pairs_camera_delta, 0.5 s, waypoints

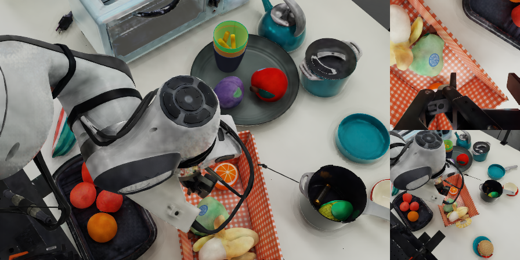R -37 90 872, -9 37 93, -85 -52 12, 67. Camera 960, 0 -45 -89

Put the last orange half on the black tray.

position x=+98 y=-18 z=+43 rotation rx=+1.4 ry=+6.1 rz=+5.8 grip=+1
